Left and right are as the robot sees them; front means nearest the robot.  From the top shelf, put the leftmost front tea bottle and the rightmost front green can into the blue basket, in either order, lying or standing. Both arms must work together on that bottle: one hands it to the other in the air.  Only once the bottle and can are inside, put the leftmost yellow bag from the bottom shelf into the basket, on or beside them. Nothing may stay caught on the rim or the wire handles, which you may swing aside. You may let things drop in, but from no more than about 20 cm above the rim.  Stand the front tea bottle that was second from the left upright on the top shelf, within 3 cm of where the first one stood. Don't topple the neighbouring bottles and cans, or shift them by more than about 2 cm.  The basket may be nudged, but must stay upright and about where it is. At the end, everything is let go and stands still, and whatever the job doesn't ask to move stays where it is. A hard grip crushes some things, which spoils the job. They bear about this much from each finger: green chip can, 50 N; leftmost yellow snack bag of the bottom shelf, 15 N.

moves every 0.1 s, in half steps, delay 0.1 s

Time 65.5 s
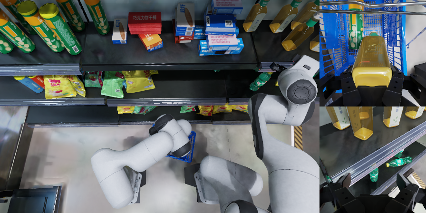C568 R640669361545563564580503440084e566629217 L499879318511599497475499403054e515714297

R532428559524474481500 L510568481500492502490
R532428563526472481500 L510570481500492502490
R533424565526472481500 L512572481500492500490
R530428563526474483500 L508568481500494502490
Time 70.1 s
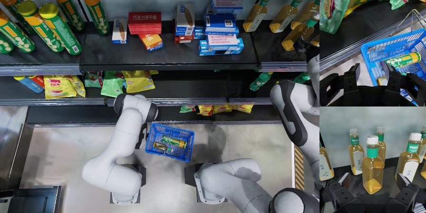C568 R654645380529531590595500469084e595628225 L468866338547577544582481446046e469705330

L448492541499452466491e401514514
L450492543500452464494
L452492543500452464490
L456494541500454464494
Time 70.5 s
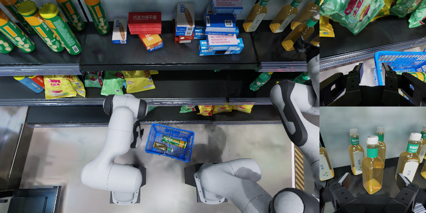C568 R654645380529531590595500469084e595628225 L458865345543571556590471468034e456707332

L458494538500454464491
L458494540502454464494e407514495
L454494543502452464488e403514492
L450494545503450466494
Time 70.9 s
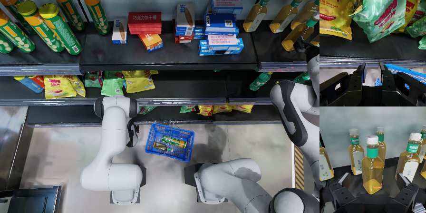C568 R654645380529531590595500469084e595628225 L449865351537565566590458490023e444709332

L448494545505450465489
L448494545505450465494
L452496543505452467491e420512480
L460496538503458472494e424510479
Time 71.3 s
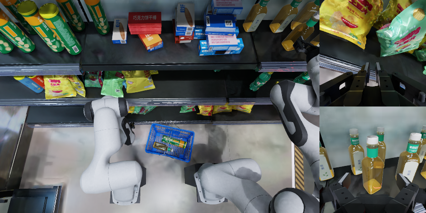C568 R654645380529531590595500469084e595628225 L440865358528560575583446512011e432711331

L467496531504464476500
L478496520502474482500
L483498516500478484494
L489500513499482486494e460502486
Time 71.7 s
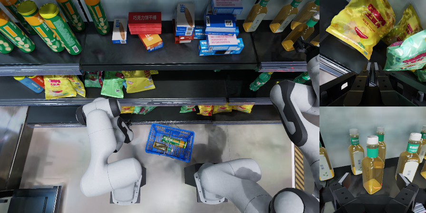C568 R654645380529531590595500469084e595628225 L434865362520556580575438524005e422712328

L491500515499484486500e458502484
L489498513499484488500
L485498514501484488500
L487498511501486488500
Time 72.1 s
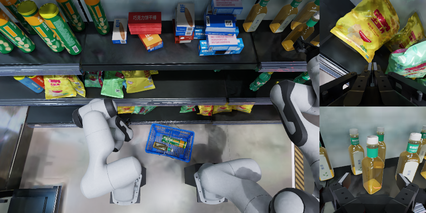C568 R654645380529531590595500469084e595628225 L431865364516555582570435530001e418712326

L489498511499486488499e464502483
L497500506499490490499e471502487
L500498504499492492499
L502498502499496494499
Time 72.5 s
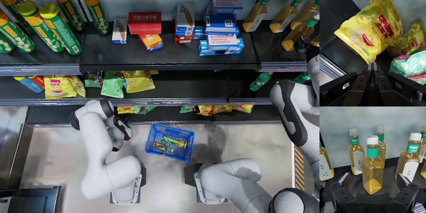C568 R654645380529531590595500469084e595628225 L429865366513555582566433534001e414713324

L506498499
L508498499
L508496501
L506496499
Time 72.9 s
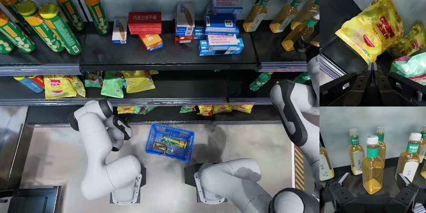C568 R654645380529531590595500469084e595628225 L429865366513555582565432535001e413713324

L504498500
hold
hold
hold
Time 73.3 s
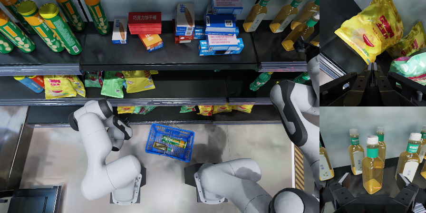C568 R654645380529531590595500469084e595628225 L429865366513555583564432536001e413713324

hold
L504498498
L502498498
hold
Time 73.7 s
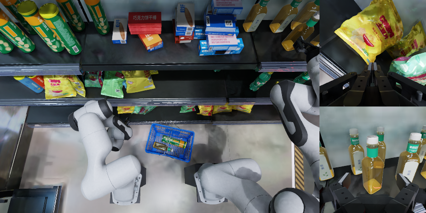C568 R654645380529531590595500469084e595628225 L430865366513555582564432536001e413713324

hold
hold
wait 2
R506498518500500500494 L482510520502496498499
R511498533502500500494 L464522542501492494499
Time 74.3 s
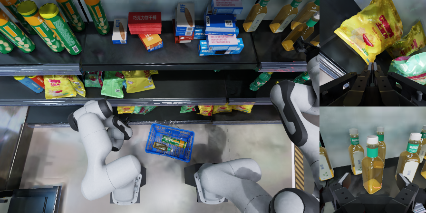C568 R654645380529531590595500469084e595628225 L430865366514555583563431535001e413713324

R515496549502500500495 L448532561501488494499
R520492564504500498493 L439542574501488492499
R521486572506502497493 L438546579501488492499e486558479
R524482576508502497493 L443550576501488492499e486564477
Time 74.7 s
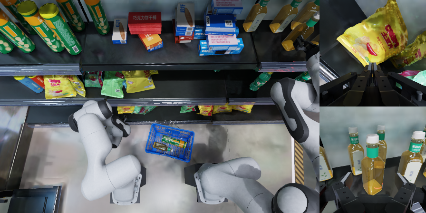C568 R655646384528532590595500470075e598628228 L423867373511555583559429539001e412715323

R526480582510502497493 L446544580503488494499
R529478586510504497493 L448538584504490496499
R525478572510504497495 L465532570502494498499
R526476578510504495493 L471524575
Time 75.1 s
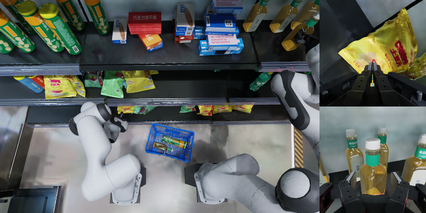C568 R658646394528531591595501470065e601627238 L414871384508554584555427541001e410721321

R528474582510504495493 L474518579
R523474566508504495495 L476514579502496498499
R515472545508504495500 L479512576502494500499
R509470525508504495460 L485514570504494500499
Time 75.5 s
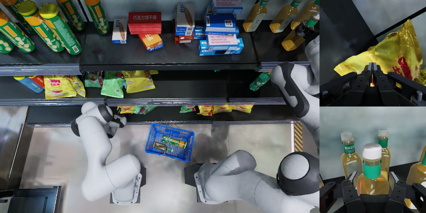C568 R661647403528530591595500470057e604626247 L408872394506553584553427542001e411725320

R508472515508504497460 L486514566502492500499
R507476511508502499460 L486516564502490500499
R505478510508502499460 L484514566502488500499
R503484510506502499465 L489512551502490500499
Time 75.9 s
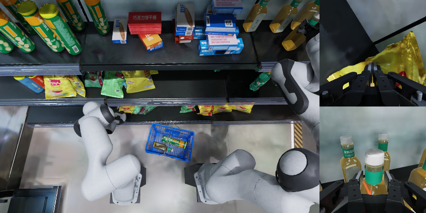C568 R661645404529528592595500470035e604626249 L405872402504553585552426543001e413728320

R505494506502502500474 L497512534502492502499
R502498504500502498480 L495510492
R500498502500500498480 L492506459e477490492
R500498500500500500481 L516500442501494490499e467474493
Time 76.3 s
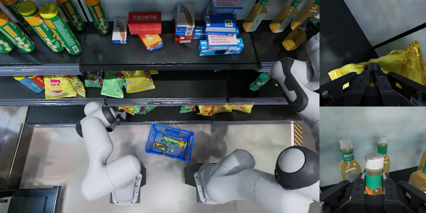C568 R662643405530526592595500469024e603626250 L403873405503553585551426544001e414730319

L542490436502492482499
L553480450502494482499
L575470466504496478499
L590464479503496474499
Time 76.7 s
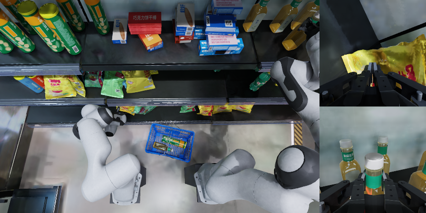C568 R662643405530526592595500469024e603626250 L407876396503554584543423548001e410729318

L595464484503496470499
L599466482503494468499
L597468480503494468499
L589470481503494470499
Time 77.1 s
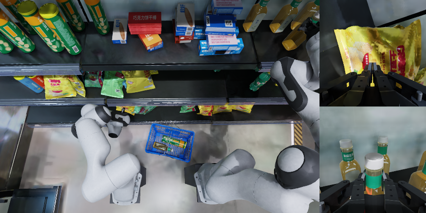C568 R662643405530526592595500469024e603626250 L420874393509554584530418549001e409727318

L565474485504494476499
L553474489502494480499e505478510
L543476490502494482499e507480511
L541476492502496484499
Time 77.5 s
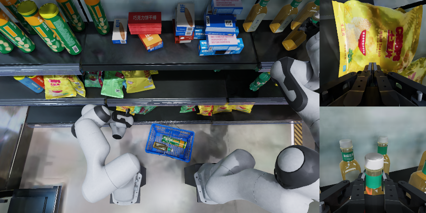C568 R662643405530526592595500469024e603626250 L431873390513553584518416550001e409726318

L540478494503498486499
L538478496503498490499
L534480499503498490499
L530480499503498492499
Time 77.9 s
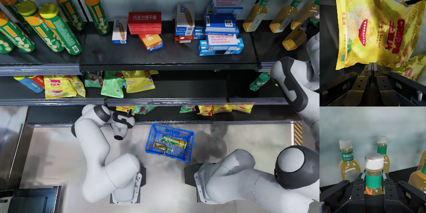C568 R662643405530526592595500469024e603626250 L435872389515553584511415551001e409726319

L528482499503498492499e518484514
L526482499505498491499e520484516
L524482500503500494499
L518484500
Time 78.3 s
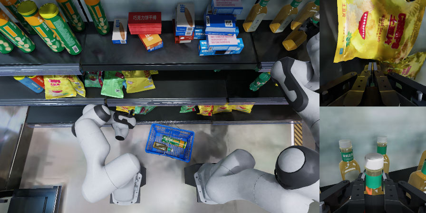C568 R662643405530526592595500469024e603626250 L439871388516552584507414551001e410725319

L510484501
L504486502
R496498500 L502486502
L502486502
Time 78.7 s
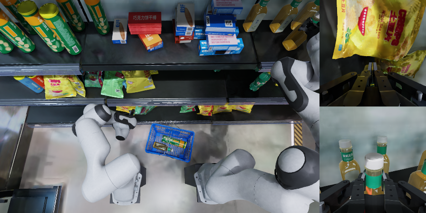C568 R662643405530526592595500469024e603626250 L440871388517551584506414551001e410725319

L504486502
L504488500
L502492500
hold
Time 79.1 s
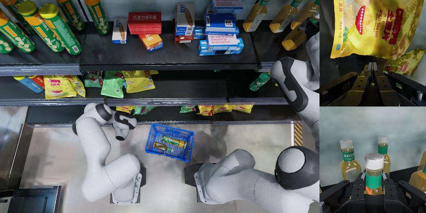C568 R661643405530527592595501469024e603626250 L441870388518550585506414550001e411724320

hold
hold
hold
hold
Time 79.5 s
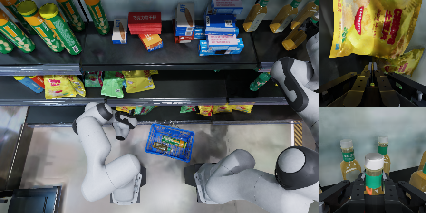C568 R662643405530527592595501469024e603626250 L441869388517551585506414550001e412723321

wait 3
R500482500 L520506518502502500499
R500464500 L538510534504504500499
R484456500500498498490 L555514551504506500499
R468452499500496500490 L567520564506508499499
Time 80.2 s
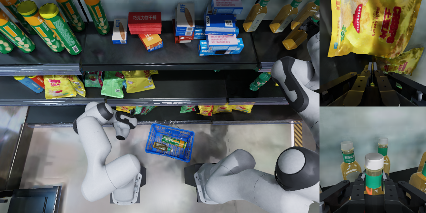C568 R661641405530526592595500469024e603626249 L442869390518550585507413549001e413723322

R447468497500492500490 L563526570504506500499
R433484495500492500490 L556534573e565552510
R427498493500490502490 L536536577e565554506
R423512492498490504490 L520536582498498500499
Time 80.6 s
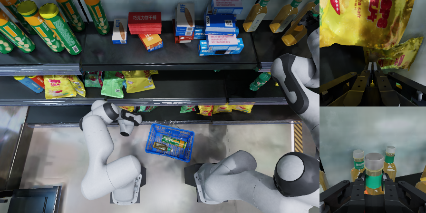C568 R654635405527525593596498473024e601625246 L452869399521546586508411546001e420726324

R421518490498490504490 L505536586498496500499
R420518488499490506490 L492536585498492500499
R424522487499490506490 L490534561496492500499
R430528487499490506490 L491532535496494500499
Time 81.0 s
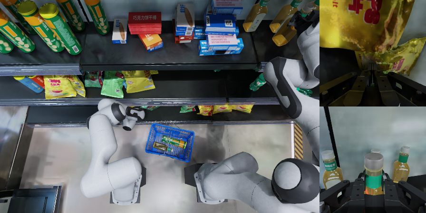C568 R642635404521525594598498478024e599625243 L454870411520546587507411545001e427731325

R455540488501494506490 L481530516496496500499
R475550490501496506490 L470528505496494500499
R491548491 L460526504496492500499
R497544494 L454522505496492500499
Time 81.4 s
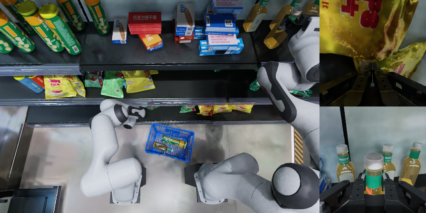C568 R634639404518527595598498482024e598625241 L453871414519545587506411545001e430733324

R502530496 L438520486496488500499
R504520498 L424518467496486500499
R504512498 L414518448496484500499
R502508500 L413514434496484500499
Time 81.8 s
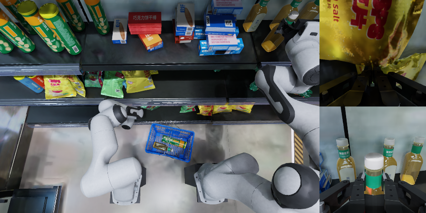C568 R634642403517527595598498483024e598625241 L446873412515546587504411546001e427734323

R502508500504502504538 L418506426498484500499
R502508500504502504538 L424500425498486502499
R502508500502502504537 L428492427496484500499
R504520502498502502529 L429490429494484499499
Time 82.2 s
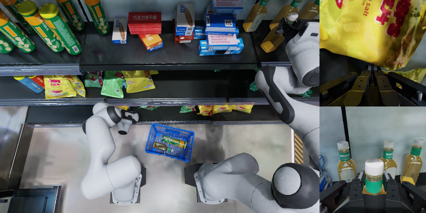C568 R634641403517524595598499483037e598625241 L434875403508547588499412547001e420733321

R504526502494502503520 L427486433493478493499e425470475
R502524502494502501512 L423486437494474484499e420472468
R500520502 L416484446496470476499
R500514502 L415482456497468468499
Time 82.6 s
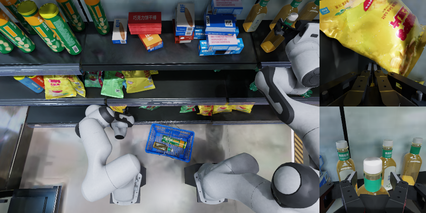C568 R634642403517525595598500482062e598625241 L422875393501549587489414549001e412730318

R496502476 L416482468500468464499
R489492451 L419480478502470462499
R485486429 L422482484502474462499
R479482414 L420486486502474464499
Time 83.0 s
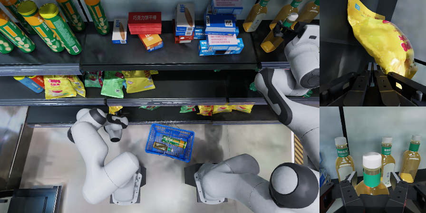C568 R635643401519526595598499481062e596625240 L408874387492550586467417545001e403728313

R476482404 L419490492503476466499
R474482400 L417494496501478468499
R472482398 L416498506501480474499
R470484397 L413502517500482480499
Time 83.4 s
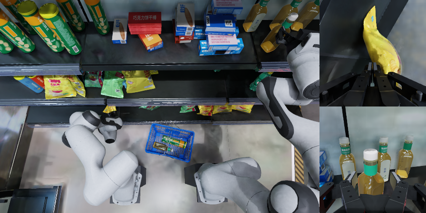C568 R633641390519525595598499480062e594627228 L394872385488549586448423537002e397727309

R470484397 L414504529497486486499e499514492
R470486399 L415508537493490491499e510518501
R474490422 L443510530493496495499
R479494448 L468514519494500497499
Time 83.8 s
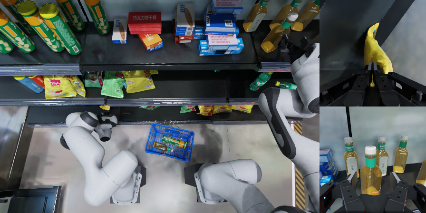C568 R631639377519525595598500480062e593632216 L381871388483550585440426531002e395727307

R483498470 L473510489496502496499
R486502485 L466506461496502496499
R489502491 L462482443496506496514
R491500491 L466454437500512496500
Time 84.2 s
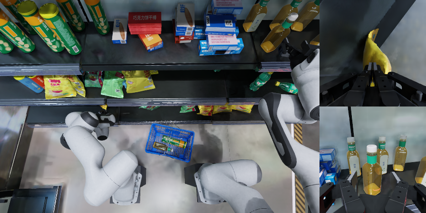C568 R630638373518525595598501481062e592635210 L376871388482551584439427531003e395726307

R493498491 L479448450502512496500
R497496490 L500428458504514496500
R499498492 L523416466505518493500
R502500496 L535412470505520493500e476406496
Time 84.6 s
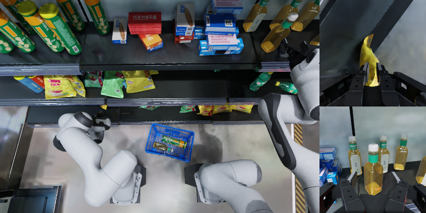C568 R629638373518526595598501481062e592636209 L371865381485550585440427533016e390720305

L559420482505520493521e486414503
L571432491503518494521
L582446500503518494517
L566462501502514496508
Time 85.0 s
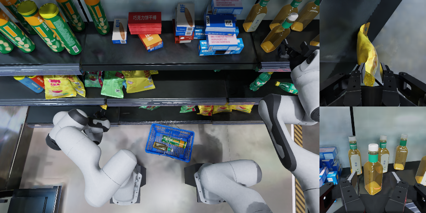C568 R628638372518526595598500482062e592636208 L377855380492548587441427535033e388710305

L559474506502514498525
L549482509502512498525
L545486512502510500521
L541488512502510502512
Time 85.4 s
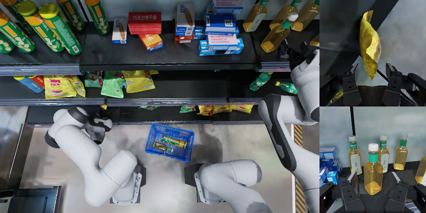C568 R628638372518526595598500482062e592636208 L385852381496548588440429536054e389706307

L537490510502510502500
L531492509502508504500
L527492507502508504500
L525492508500508504500
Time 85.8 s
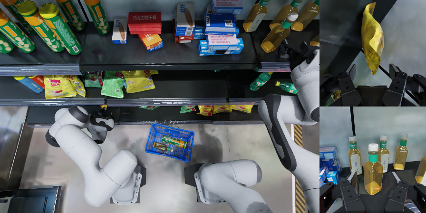C568 R628638372518526595598500482062e592636208 L390851382498547588440429537062e390706308

L525492508500508504500
L523492506500506504500
L517494504500506504500
L512494503500506504500
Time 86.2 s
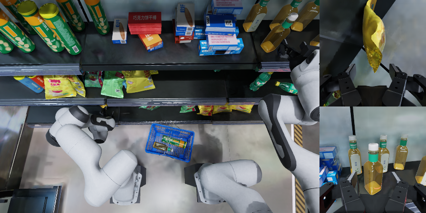C568 R628638372518527595598500482062e592636208 L392851383500547589440429537062e390706308

L506494501501504506500
L506494501501504506500
L506494501501504506500
L506494501500504504500
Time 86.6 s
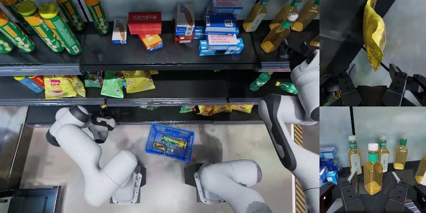C568 R629639372518527595598500482062e592636208 L393850383500546589440429537062e390706308

L504494502
L502496502
hold
hold
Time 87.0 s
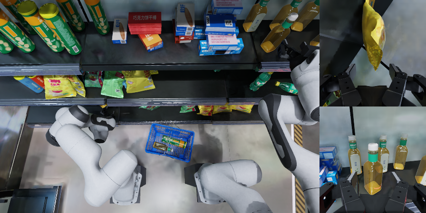C568 R629638372518527595598500482062e592636208 L394850384500546589442428538062e390705308

hold
hold
hold
hold
hold
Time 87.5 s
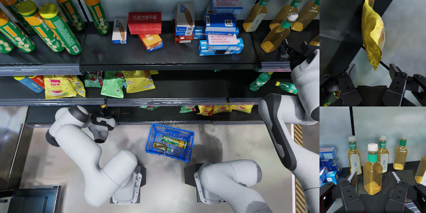C568 R629638372518527595598500481062e592636209 L393850384500546589442428538062e390705308

hold
hold
hold
L494514523500498502500
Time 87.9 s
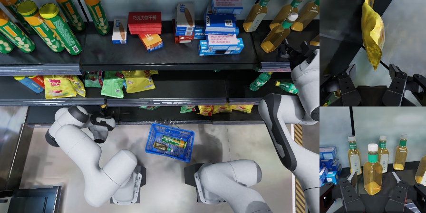C568 R629638372518526595598500482062e592636209 L394849384500546589442428538062e390705308

L487522548501496506500
L481532568501492508500
L476544583501490508500
L482554584501490506500
L488560584501492506500
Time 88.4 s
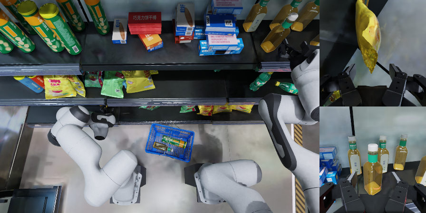C568 R629638372518526595598500482062e592636209 L392850391498545589443426536062e391708309

L490562579500494504500
L490562577498494502500
L488554558498494500480
L488542541500492498480
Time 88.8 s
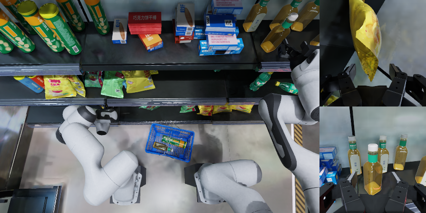C568 R629638372518526595598500482062e592636209 L391855401497545589446424536060e396716312

L487536527500492498484e538542518
L486534520500492496494e536536517
L484536520500494496500
L480538524500494496500
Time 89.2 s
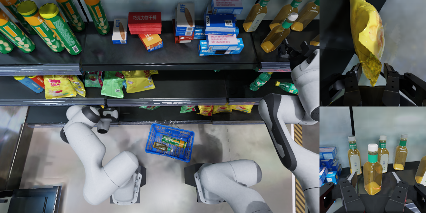C568 R629638372518526595598500482062e592636209 L390858404496545589445424536042e399720313

L478542524
L478544524
L480544522
L482544520
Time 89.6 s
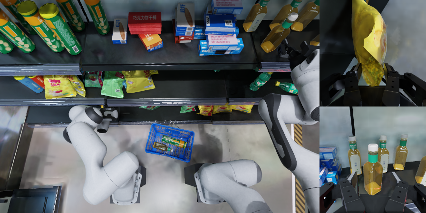C568 R629638372518526595598500482062e592636209 L387861405495545589445424535042e401724313

L485544516e545552510
L487544513e545552510
L489544511
L491546509
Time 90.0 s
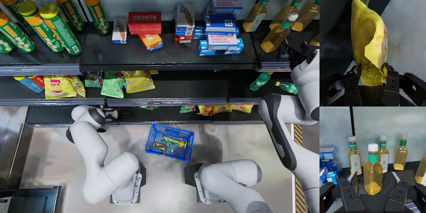C568 R629638372518526595598500482062e593636209 L385863407495544589445424535042e403727314

L493544507
L494542503
L498540500
L500538500
